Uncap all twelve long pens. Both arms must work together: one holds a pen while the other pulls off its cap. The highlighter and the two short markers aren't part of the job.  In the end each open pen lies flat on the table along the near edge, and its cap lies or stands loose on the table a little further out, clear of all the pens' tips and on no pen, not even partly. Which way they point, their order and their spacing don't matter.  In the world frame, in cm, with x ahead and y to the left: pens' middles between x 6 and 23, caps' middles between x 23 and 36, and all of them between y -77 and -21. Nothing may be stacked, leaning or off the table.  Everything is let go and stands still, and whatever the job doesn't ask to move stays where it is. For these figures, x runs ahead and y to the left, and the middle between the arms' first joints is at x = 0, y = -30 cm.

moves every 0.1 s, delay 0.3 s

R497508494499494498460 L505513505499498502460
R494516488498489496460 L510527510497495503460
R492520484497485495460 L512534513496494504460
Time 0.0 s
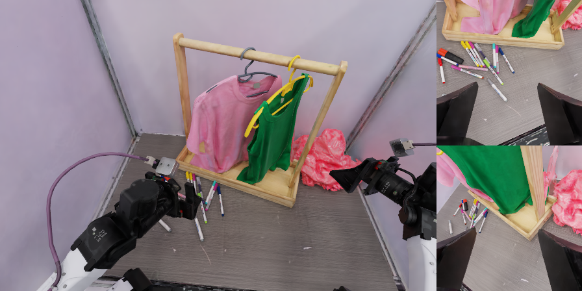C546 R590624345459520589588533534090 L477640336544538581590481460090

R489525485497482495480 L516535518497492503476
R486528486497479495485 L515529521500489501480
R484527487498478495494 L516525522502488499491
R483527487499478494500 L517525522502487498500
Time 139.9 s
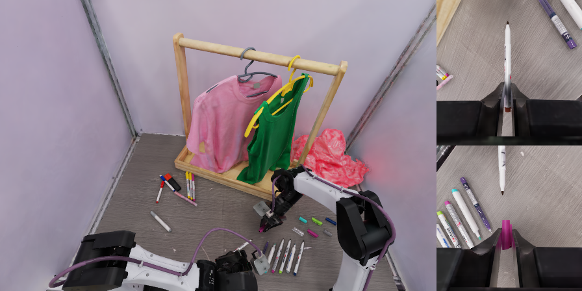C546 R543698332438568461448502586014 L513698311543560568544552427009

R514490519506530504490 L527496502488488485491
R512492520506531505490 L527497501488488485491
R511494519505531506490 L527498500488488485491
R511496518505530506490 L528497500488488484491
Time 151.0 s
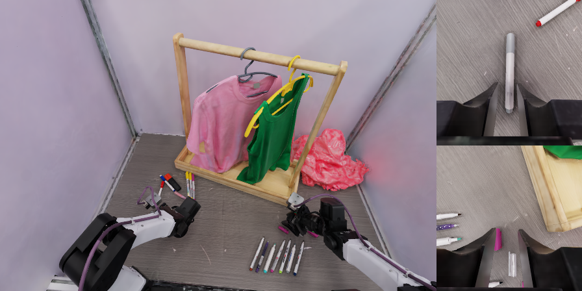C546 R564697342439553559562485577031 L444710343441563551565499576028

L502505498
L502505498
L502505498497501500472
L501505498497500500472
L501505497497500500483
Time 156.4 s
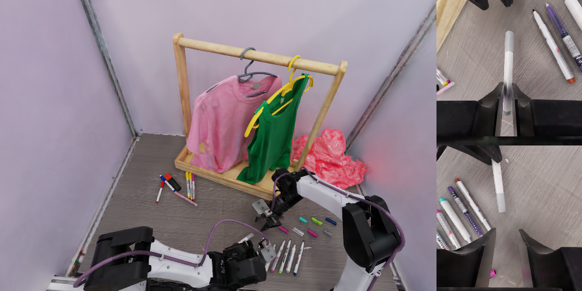C546 R538696334431565468454494588031 L519700318539560570546553429012

R504505489493499498500 L516486498500502492490
R503503492495500499500 L513487498500501493490
R501500496 L510489499500501495490
L506492500500500497490
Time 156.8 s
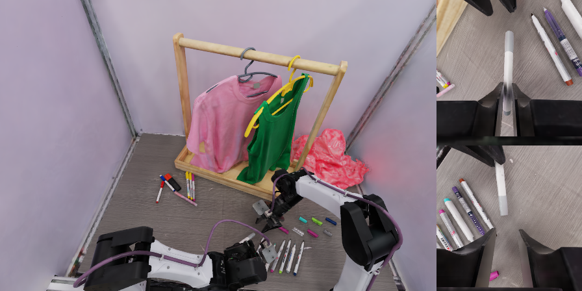C546 R539697332433565465453498588031 L520699318541558570546553429012

L502495500
L500497500
L498498500
L498498500
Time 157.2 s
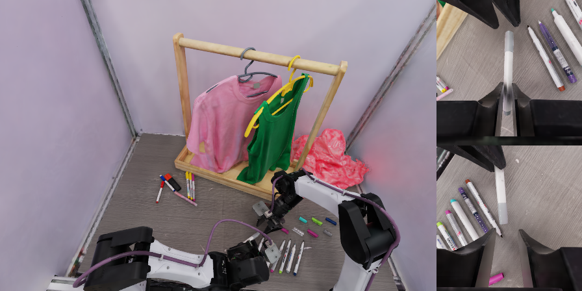C546 R539698331433565462452502588031 L523697318545556569548551428012

L498499500
L498500500
L498501500
L498502500
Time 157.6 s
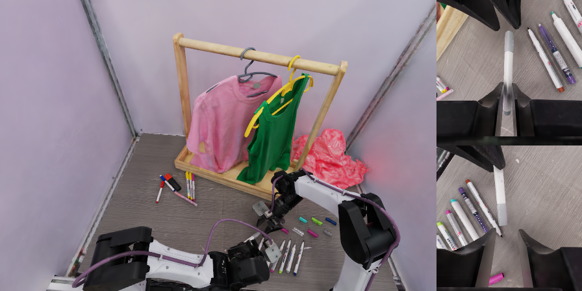C546 R539698331433565462452502588031 L524696318545556570548550428012

L498501500
hold
hold
hold
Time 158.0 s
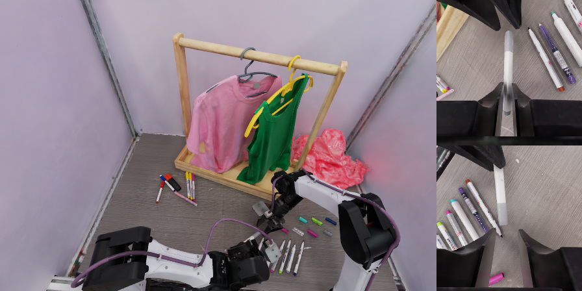C546 R539698331433565462452502588031 L523696318545556570548551428012

hold
hold
R493499495500497501500
R487499489500494500500
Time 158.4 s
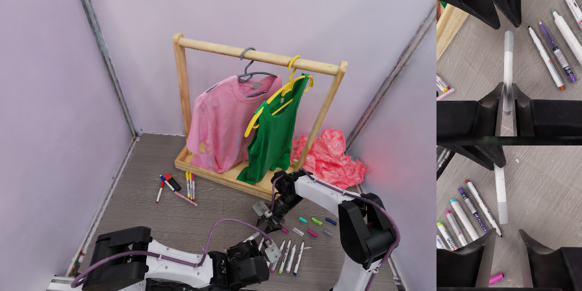C546 R539698331433564463452501588031 L523696318544557569547551428012

R482499484500492500500
R480499481500490500500
R484499485500492500500
R489499490500495500500
R494499495500497500469
R497499498500498500469
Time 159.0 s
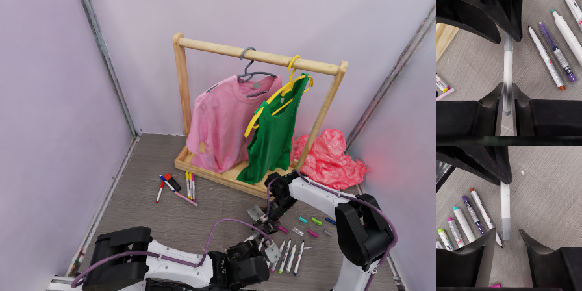C546 R534698326436564457445501584031 L523696318544557569547551428012

R498499499500499500479
R498499499500499500489
R498499499500499500489
R498499499500499500489
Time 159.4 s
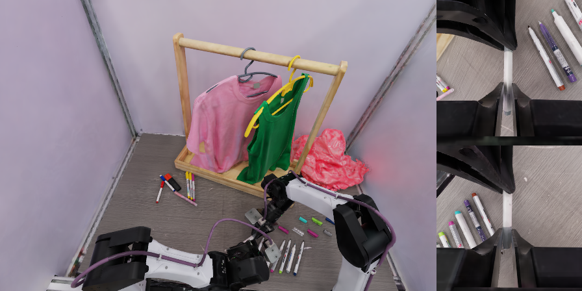C546 R533698325437564456443501582012 L523696317544557569547551428012

R504502503502499498490 L495504500500500501490
R509504507503500496490 L490507498500500504490
R516507512505500493490 L484511497500500506490
R523509517507500490490 L478515496500500509490
R529509520508500488490 L472516495500500512490
R535510525510500485490 L466518494500500514490
R538508528508500490490 L467514492500500511490
R541506529505499495490 L469511489500500507490
R531505515499506499490 L483505493497496499490
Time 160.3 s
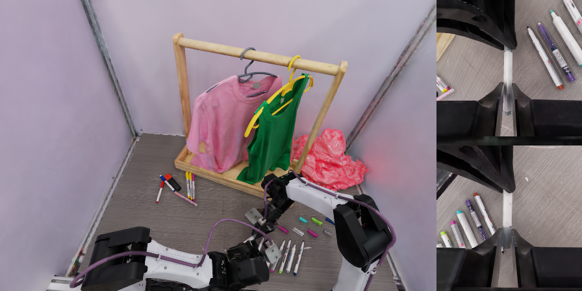C546 R533697325439565456443502582012 L523696317545557569547551428012

R524508502495513500490 L495501498494492494490
R517507496495519500490 L500505501492489493490
R512503499497524501490 L504507502490488493490
R507496509502527503490 L508508501490488492490
